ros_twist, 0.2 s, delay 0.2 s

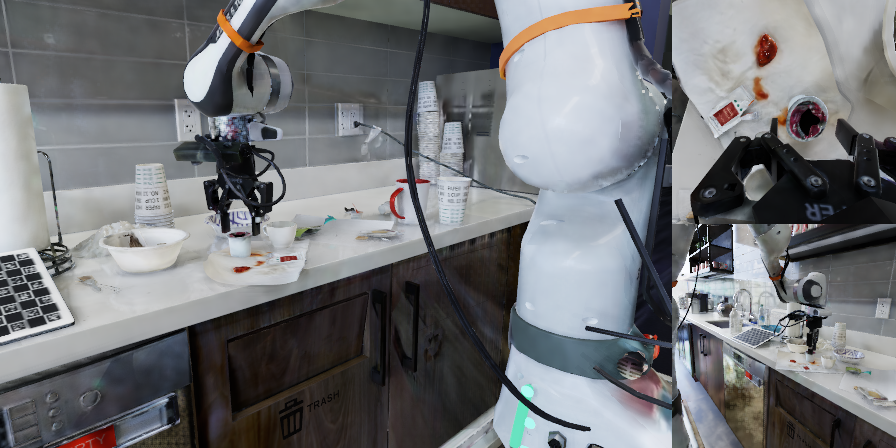R 603 50 54, 0 -3 -100, 89 45 -1, 66. Camera -182 486 270, 74 -64 -23, -66 -75 0

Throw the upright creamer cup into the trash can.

twist: {linear: {x: -0.001, y: 0.002, z: -0.027}, angular: {x: 0.02, y: 0.02, z: -0.07}}
gripper: {position: 0.066}
